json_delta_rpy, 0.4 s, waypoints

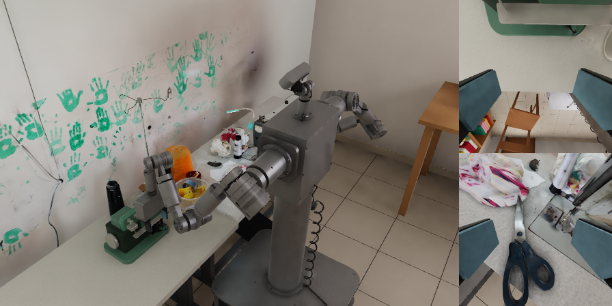R 302 -382 92, 67 30 -68, 55 -81 18, 82. L 384 424 172, -3 2 -100, 3 -100 -2, 82. Camera -546 1206 1314, 49 -67 -56, -81 -59 0

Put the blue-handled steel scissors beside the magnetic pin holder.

{"right": {"position": {"x": -8.3, "y": 18.0, "z": -54.2}, "rotation": {"roll": 0.6, "pitch": 17.5, "yaw": 17.9}}, "left": {"position": {"x": 1.1, "y": -2.0, "z": 0.8}, "rotation": {"roll": -0.1, "pitch": -0.1, "yaw": 0.0}}}
